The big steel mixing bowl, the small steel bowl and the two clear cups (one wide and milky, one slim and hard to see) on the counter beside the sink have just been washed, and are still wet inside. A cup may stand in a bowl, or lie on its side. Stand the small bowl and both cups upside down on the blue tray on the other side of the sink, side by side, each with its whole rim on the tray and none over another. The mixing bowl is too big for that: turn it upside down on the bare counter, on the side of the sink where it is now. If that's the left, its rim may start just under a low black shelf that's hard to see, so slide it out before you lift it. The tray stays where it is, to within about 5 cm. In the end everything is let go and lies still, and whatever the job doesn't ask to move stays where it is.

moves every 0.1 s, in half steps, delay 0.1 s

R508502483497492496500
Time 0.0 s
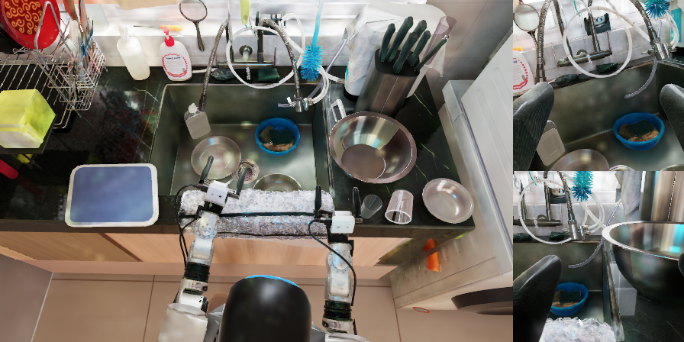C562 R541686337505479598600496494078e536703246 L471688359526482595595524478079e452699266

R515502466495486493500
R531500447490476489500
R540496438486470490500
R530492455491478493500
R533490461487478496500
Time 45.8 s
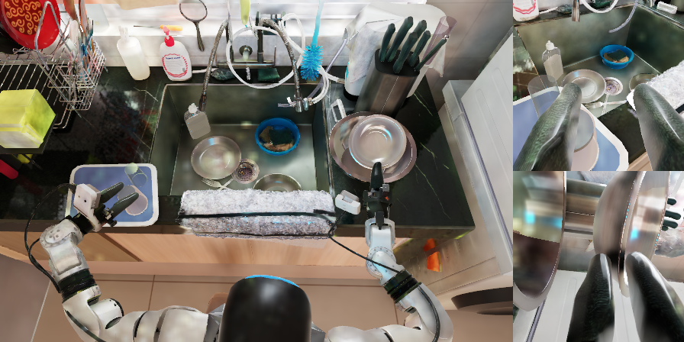C562 R561671345509492599477403495009e573670258 L414677333554528580583498445037e416668258

R417486510518480481492 L542474514503512495500
R416486508518480481492 L542474514503510495500
R414486508518480481492 L544474512503510495500
R418488507517482479492 L544474512503510495500
R416488508520482481492 L542474512503510495500
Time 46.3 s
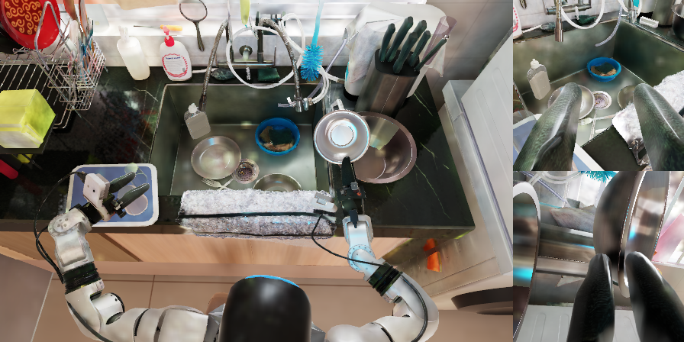C562 R540668348489480597466409477009e569673265 L423670337561522576578497438037e416667260

R416490508520482481492 L542474510501510496500e499488510
R444492504512488486492 L529484508502508498500e499488506
R444492504512488486492 L531484506502508498500
R434490505516486488492e473518522 L536482509503508495500
R416490506518482485492e462520532 L542474510503508495500
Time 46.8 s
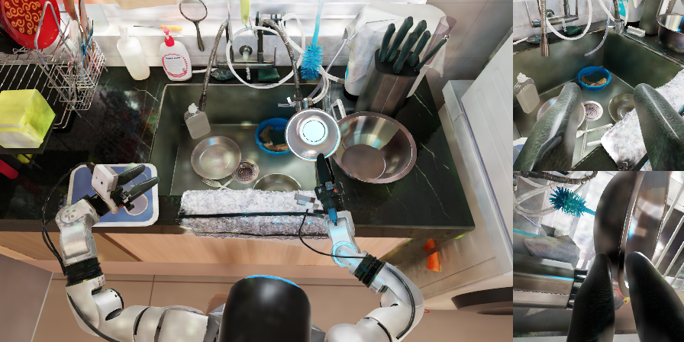C562 R527666349477472593460415465009e564675271 L430665339565519573575497434037e416666262

R438490503514486488492 L531484506502506498500
R442488504516488488492 L529484506502506498500
R430490504517486490492 L533480507502508498500
R414490504520482487492 L542476508503508495500
R440494502515488490492 L531486504501506496500
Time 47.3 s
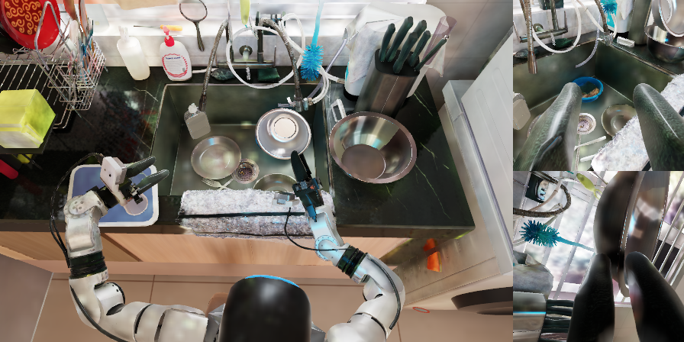C562 R511665350464464586458424451009e557678276 L437660340570516570571497430037e416665265

R440496502515488490492 L531486504501506496500
R432492503517488492492 L533482506501506496500
R418490503521484491492 L539478507503508495500
R440494502515490492492 L531486504501506496500
R452496503513492492492 L527488504502506498500
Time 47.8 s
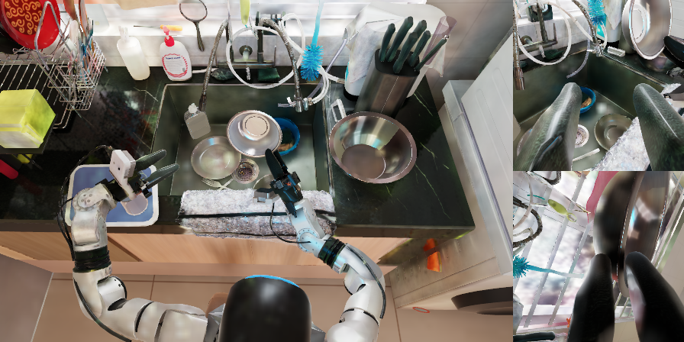C562 R496663351454457578459433438009e547679282 L444656342573512567568497427037e417664267

R454494500511492494492 L525490503
R454494500512492496492 L523490503502504498500
R460494500510492497492 L521492503
R470494500510494497492 L517492504
R474494500508494497492 L514494502500502498500
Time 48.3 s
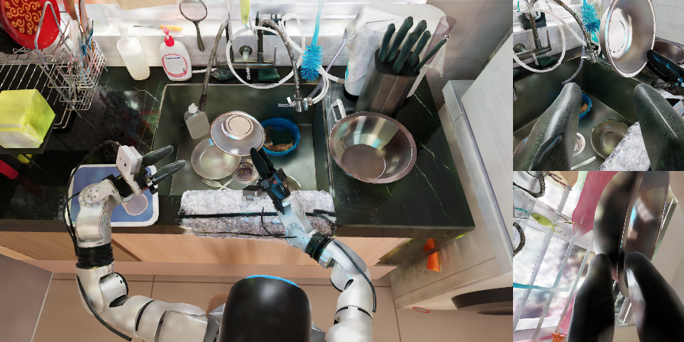C562 R488663352449453572459439432009e540679284 L448653342575511566566498425037e417664269

R473496498506494497492 L512496500
R473496498506494499492 L512496500500504498500
R475494497506496499492 L512496502
R475494497506496499492 L510494503
R481492497504496499492 L506498503
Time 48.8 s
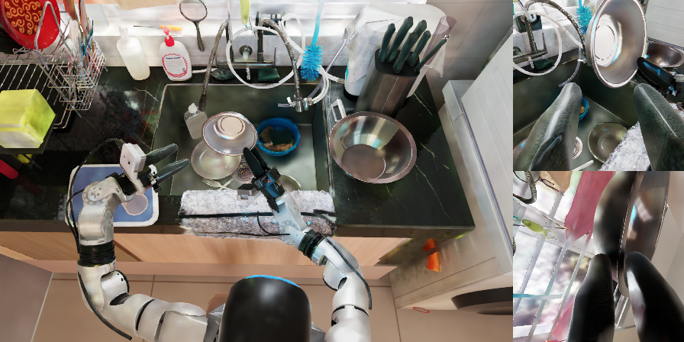C562 R484663352447451569460442429009e536679285 L451652343576510564565498424037e417663270

R488494498
R489494495
R491494495
R489494495
R489494495
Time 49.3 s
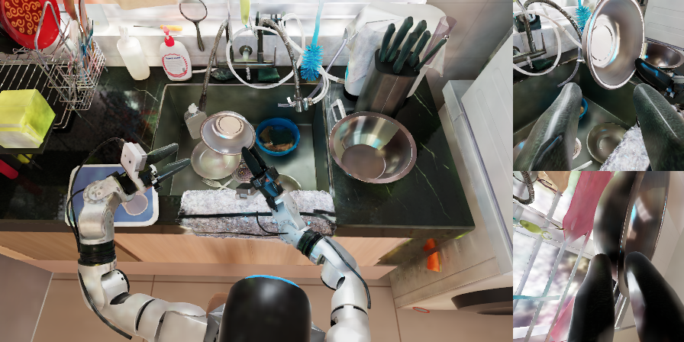C562 R483663353446451569460443428009e535678286 L451652343576510564565497424037e418663270

R494496497
R496498499
hold
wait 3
L500502518492506489500
L503502536483514480500
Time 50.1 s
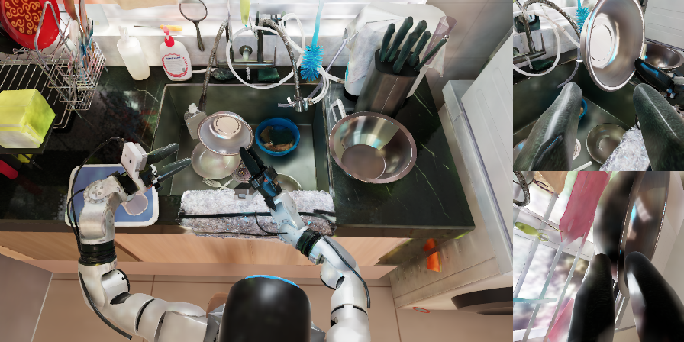C562 R482662352445451567461444427009e535678286 L452651343577509563564496423037e419663273

L507510548477514479500
L508526545476510487500
L509532537479506491500
L512526527485502496500
L513518518492500499500
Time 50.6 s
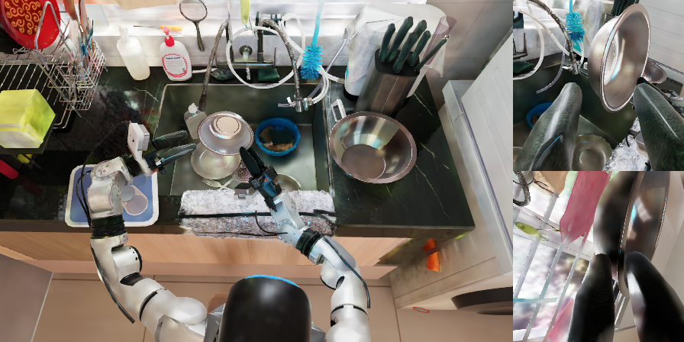C562 R482662352445451568461444427009e535678286 L455651352583505556556481419037e423660282

L514510512
L514504512
L514504512
L514504510
L514504510
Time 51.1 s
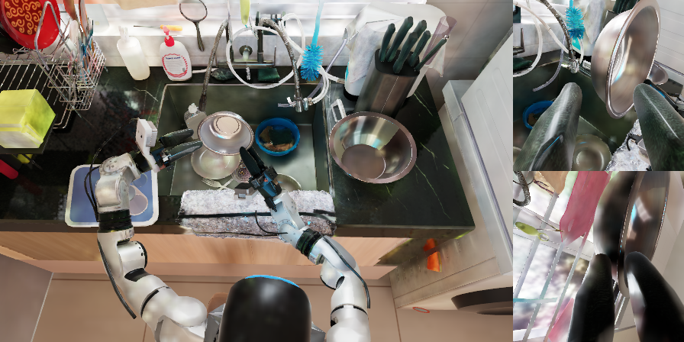C562 R482662352445451568461444427009e535678286 L458653354583507556556479420037e425660285

L509502507
L506502503
hold
hold
hold
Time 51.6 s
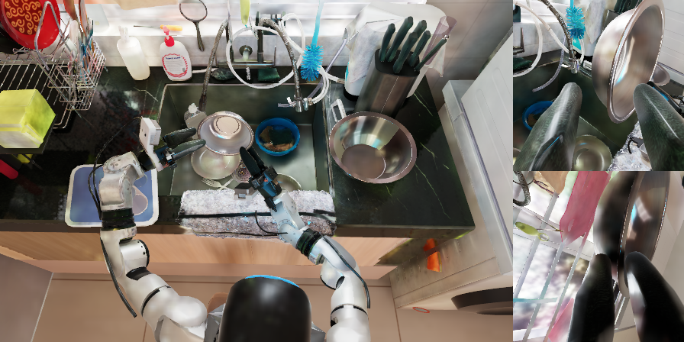C562 R482662352445451568461444427009e535678286 L459653355583507556556479420037e426660286

hold
L504500501500500500463
L506500503500500500463
L506500503500500500478
L504498501
hold
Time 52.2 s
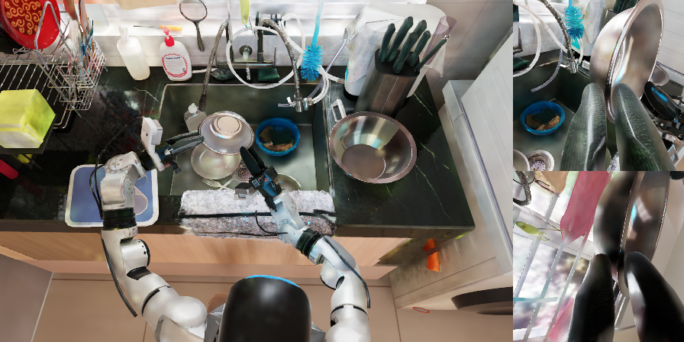C562 R482662352446451568461444427009e535678286 L460653355583507556556478420006e426661286

hold
hold
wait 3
R498500498500500500536
R498500498500500500536
R500502500500500500528
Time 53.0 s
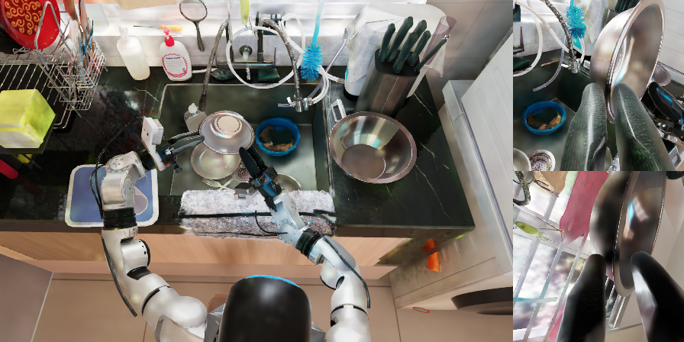C562 R482662352445450567461444427026e535678286 L460653356582507556556478420006e426661286

R502504502500500498508
R502504502
R502504502
hold
R515510492496502501500
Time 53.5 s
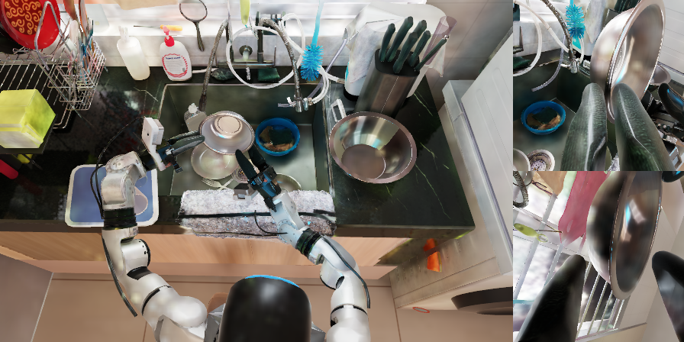C562 R482662352445450567462444427043e536678286 L460653356582507556556478420006e426661286

R526518482494504501500
R543520476486506502500 L478488503505496505496
R547516475478506503500 L458478504509494509496
R550510481473506506500 L434482505515484518496
R542506484473506508500 L424494503518478526496
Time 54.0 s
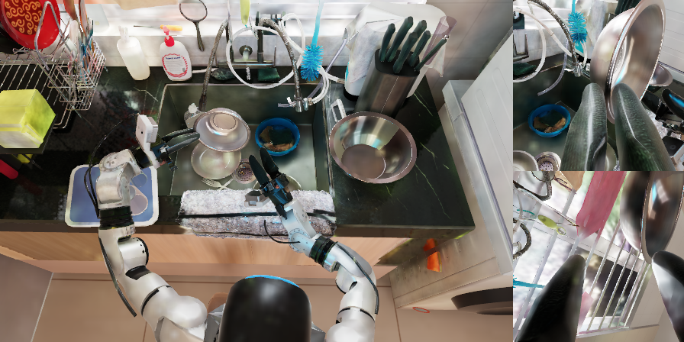C562 R491666349449458575458437435043e544679283 L456650356581507558558484420006e425659285

R541506492471508508500 L425500496521476531496
R544504498469510510500 L430496493525476533496
R544502500469512512500 L434496493525476533496
R544502500472512514500 L434496493525476535496
R545502502472514514500 L434496491523478535496
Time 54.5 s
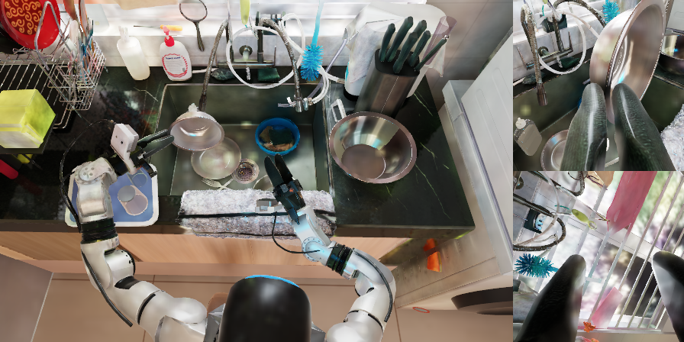C562 R500668348456472585457423453043e554677279 L441651354569515571571509430006e421658278

R545500504474516514500 L434496491521478537496
R545500502474516514500 L434496491521478537496
R547502502474516514500 L434496489521476537496
R548502499474516514500 L434496489522476539496
R548502497474516516500 L434492487522478539496
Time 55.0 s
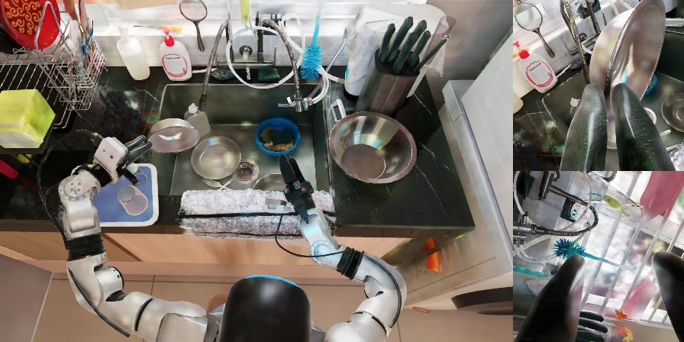C562 R509669348467487594459412474043e558676277 L427653352552522583574536444006e417658270

R548502497474516516500 L434492487522478539496
R548504495474518516500 L431492485520478540496
R548504495476518515500 L431492485518478542496
R548504493476518515500 L431494485518478542496
R552506493476518513500 L431496483518478542496
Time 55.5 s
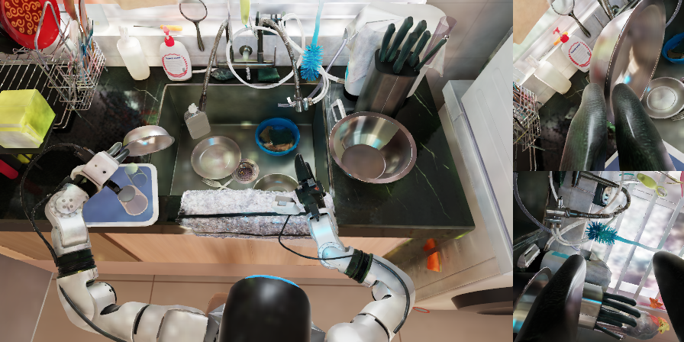C562 R518670347479503598466406496043e561674275 L413655349532524591567562460006e415658263

R551506491476518513500 L433500481516478542496
R551506489476518513500 L433502481516476542496
R549506487476520515500 L433502481514476542496
R550508485476520515500 L432502479514478542496
R550508485476520513500 L432504479512478543496
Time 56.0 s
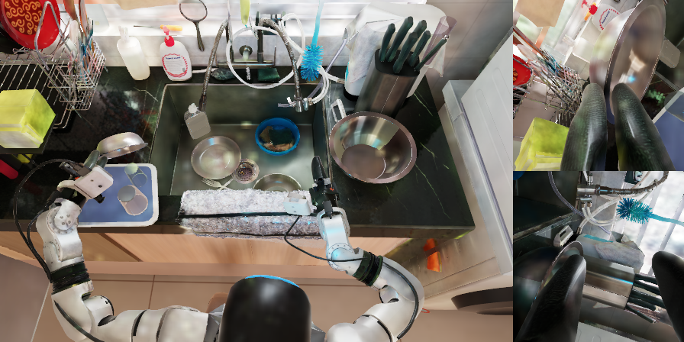C562 R529672345492522597477405520043e565671273 L399657344510521597547585477006e414661257

R552506483476518513500 L430512477510476541496
R552508483476518513500 L430518475508474541496
R552506481478518513500 L432528475506474542496
R550508481478520513500 L432534475506474542496
R546508482477518511500 L438550478503476538496
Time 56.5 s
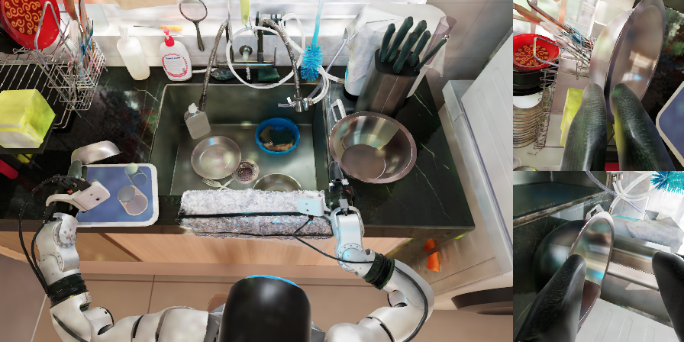C562 R539674341502539592488409539043e568668270 L386661340489515598522597488006e414663253

R544508484479518511500 L443568480499478535496
R539504487485514510500e507498489 L453570480496482529496
R533504487487514510500e505502491 L465570483495488521496
R531502490489512508500 L476564487496492515496
R527502492491510505500 L483562490497494508496
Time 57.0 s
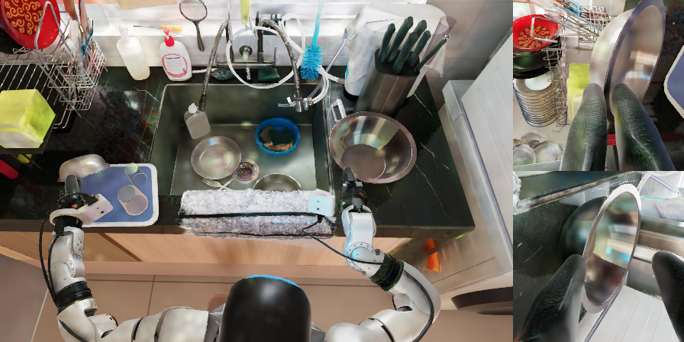C562 R545676338507550586498414550043e569667269 L379673338477511597506599490006e415667252

R527502494493510505500 L484554490497494506496
R522502495494508503500 L484546490497494506496
R520502495494508503500 L484536490495494507496
R522504495494508503500 L486530490497496505496
R525504494493510505500 L488524489
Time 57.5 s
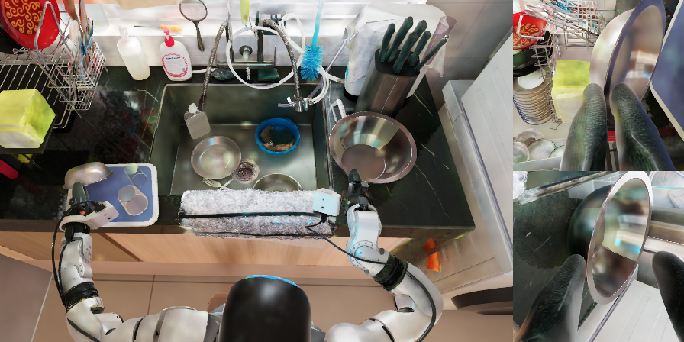C562 R548676337509555583502416555043e570666268 L378682337475511596503599490006e416671253

R527504494493510505500 L490522489
R525506494491510505500 L491522491
R525504494493510505500 L491522491
R523504495493510505500 L491518491
R518500496496506503500 L491514491
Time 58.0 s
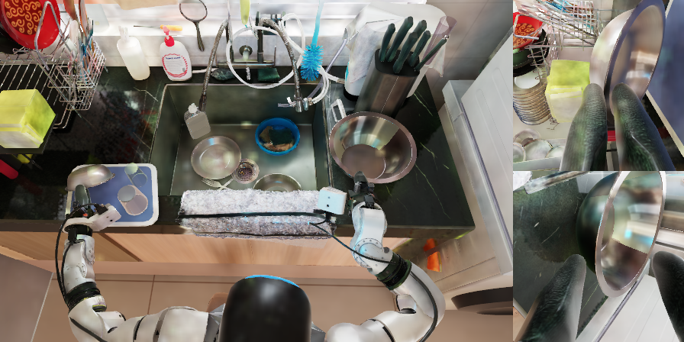C562 R551677336511560579508420559043e570665268 L378685337475510596503599490006e417672254

R514500498 L491510491
R510498499 L491508491
R510498499 L491506491
R510498499 L491506491
R508500499 L493506493
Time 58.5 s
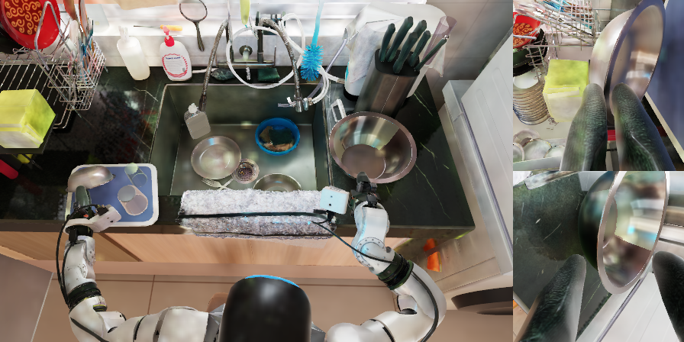C562 R553677336512561579509420560043e570665267 L378686337475511596503599489006e417672254

R506500499 L495502495
R504500499 L497502496
hold
hold
hold
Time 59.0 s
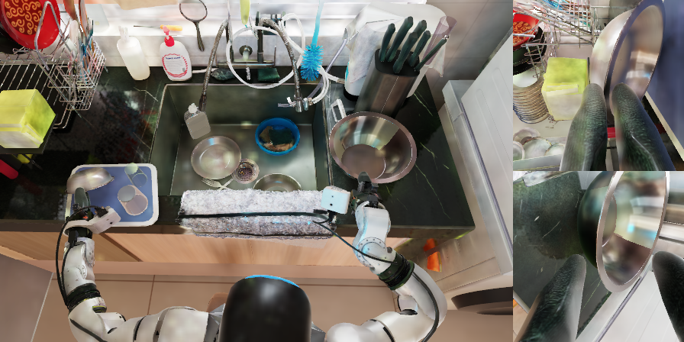C562 R553677336512561579509421560043e571664267 L377686336475511596502599489006e417672253

R517510504492502501500 L500506498492500499540
R531522508482502502500 L501514494485500496540
R542532512475502506500 L503524490477500493540
R540534515475500506500 L505524489475500491540
R535532517478498505500 L505526489471500492531
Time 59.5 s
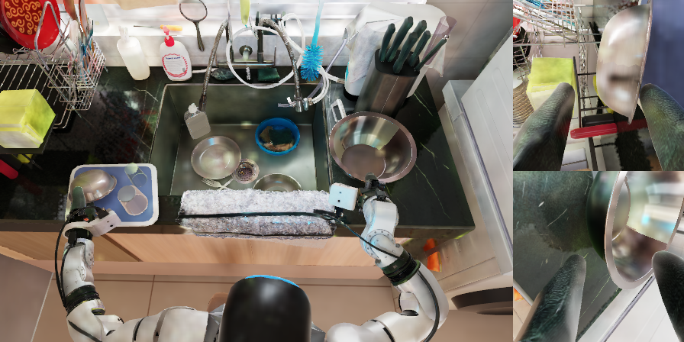C562 R559681337513569572512427568043e571664267 L377691334475522594505597478055e416671252

R529534520482498504500 L505528489468500490516
R516536528488498504500 L507526479471500492500
R506536531 L510526468473500492500
R502534530 L513506460483500494500
R502526526 L511488464494500497500
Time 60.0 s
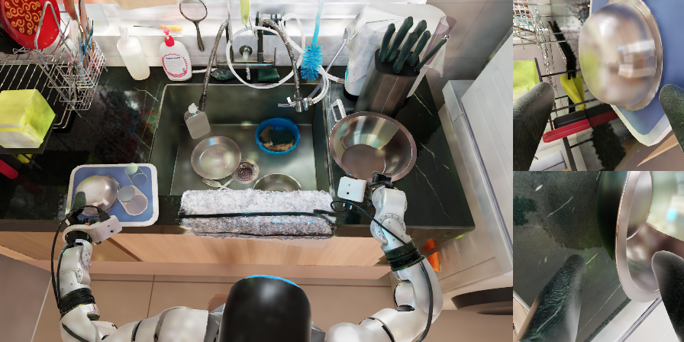C562 R564689342512576564514435575043e569665270 L379697329476544586510590457078e415668249

R499520522 L512480468
R496510517 L508480485
R496506513 L504480487
R496504513 L502484486
R496504513 L502484484
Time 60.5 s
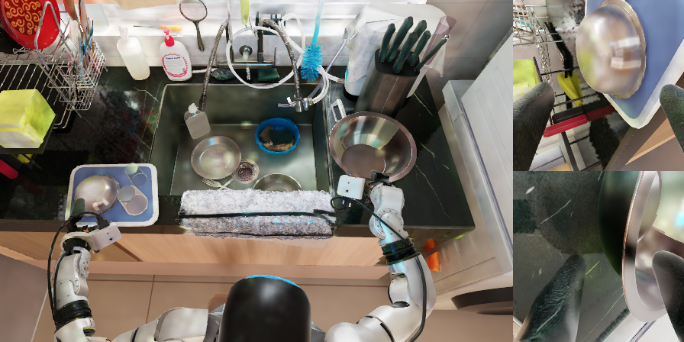C562 R565694345511576563515436575043e567666272 L381695322477546586510589455078e416665242

R494504513 L502486486
R494502513 L502484486
R494502513 L500486486
R496502513 L500486486
R495500509 L499490490
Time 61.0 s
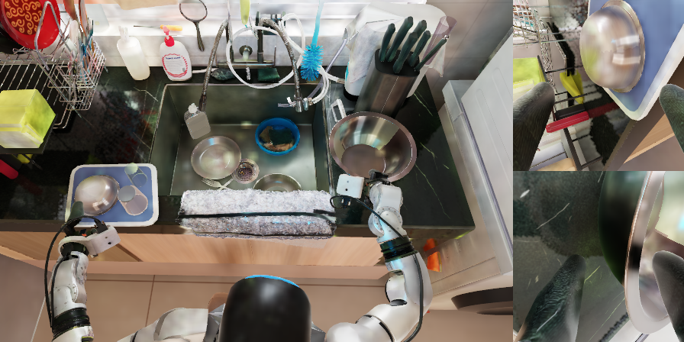C562 R565696347511577563515436575043e566667273 L382692320477546586510589455078e416665239

R495496507 L497494492
R495494507 L495498497
R495494505 L495500495
R495494505 L495500495
R493494505 L495502495
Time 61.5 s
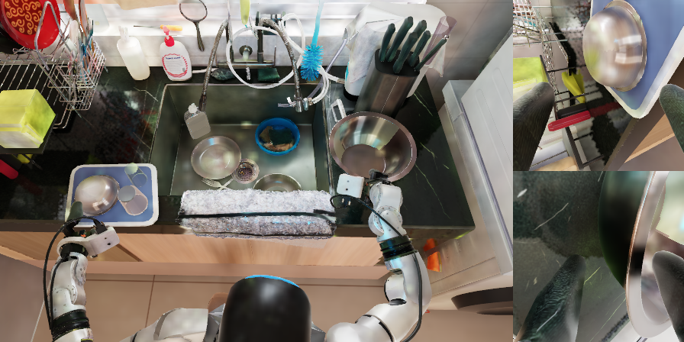C562 R566696347511577563515436575043e566667273 L382691320477545586510589456078e416664238

R493494505 L497500496
R494496503
R496498503
hold
hold
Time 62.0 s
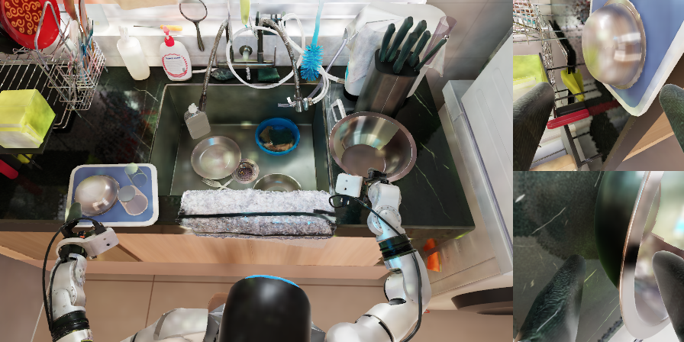C562 R565695348511576564514435575043e566667273 L382691319477545586511589456078e416664237

hold
hold
R502500500500500500460
R502500500500500500460
R502500500500500500470
R502498500502502500484
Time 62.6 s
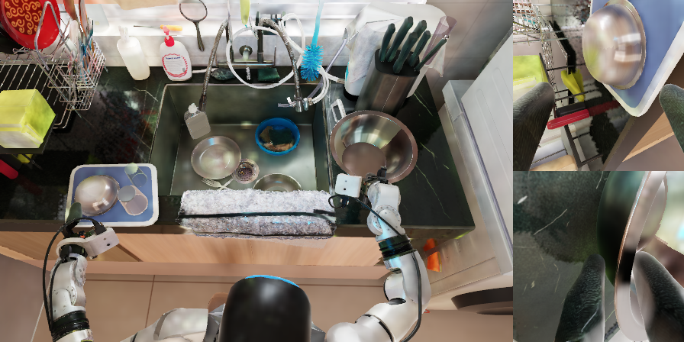C562 R564696348511576564513435575016e566667274 L382691319477545586511589456078e416664237

R502496502502500500486
R500494502502500500486
R500496502502500500486
R506478483505502503490
R509460466507500507490
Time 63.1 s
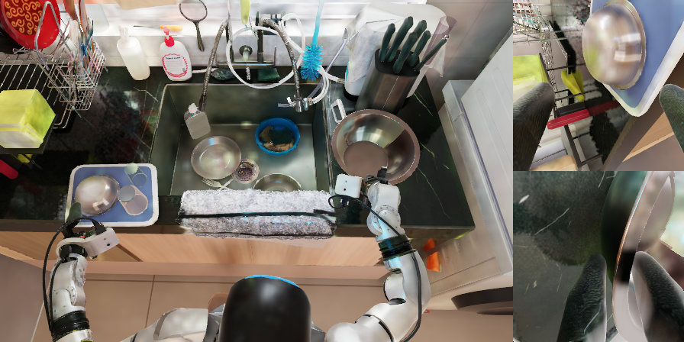C562 R565696347511576564513435575015e566667273 L382691319477545586511589456078e416664237

R513448462513502522490
R504448469517502536490
R502458486518502546490
R502462498519502548490
R503468504519502548490
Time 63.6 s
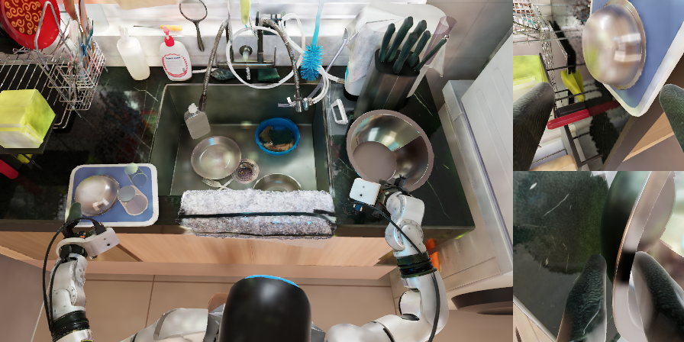C562 R568688341500572570528433569015e571666264 L382691319477545586511589456078e416664237

R508474501517504548490
R508474499515504548490
R508472499515504548490
R504472497517504548490
R503472495517502548490
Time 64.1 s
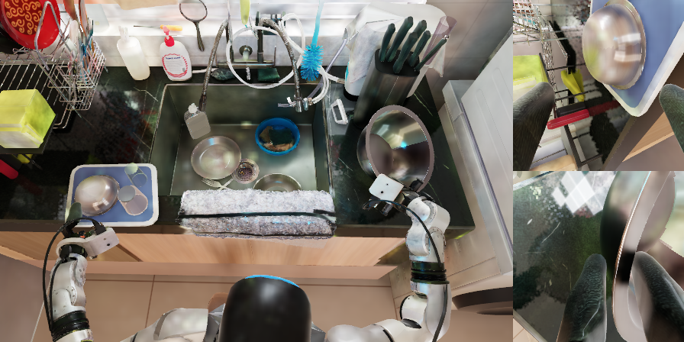C562 R571684340481561577553441560015e572668261 L382691319477545586511589456078e416664237

R503470494517502548490
R503468494517502548490
R501470490515502550490
R500470488515502550487
R498468488517500548488
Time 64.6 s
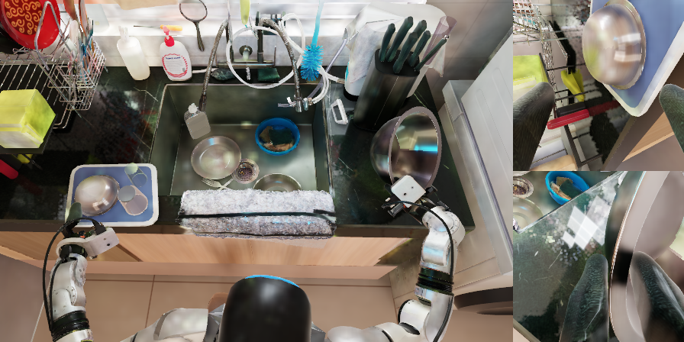C562 R573681339468544584574457551014e572672259 L382691319477545586511589456078e416664237

R500466488517500548488
R502468486517500548490
R502470486515498548490
R502472486515498548490
R502472486515498550490
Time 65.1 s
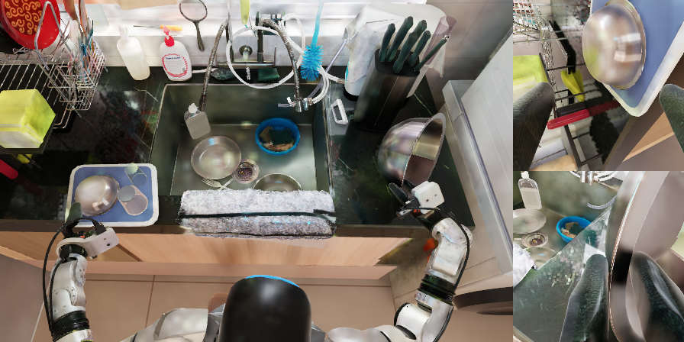C562 R575676337460524589587480544014e571676257 L382691319477545586511589456078e416664237

R502474484515498548490
R504474485515498548490
R504474485515498548490
R504476485515498548490
R504478485515498548490
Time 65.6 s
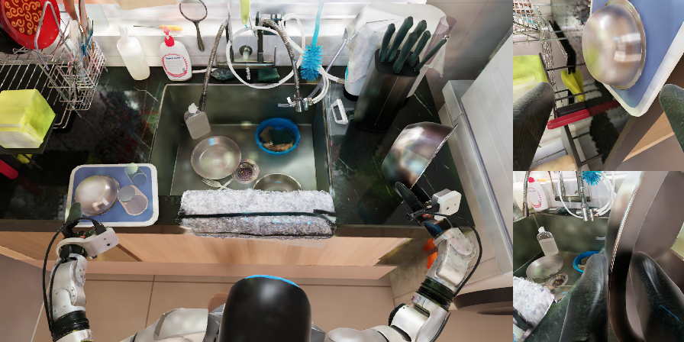C562 R578673335460502592591509540013e569679257 L382691319477545586511589456078e416664237

R504478485517498546490
R506478485518498546490
R506480485518498546490
R506480485519496548490
R506482483517496548490
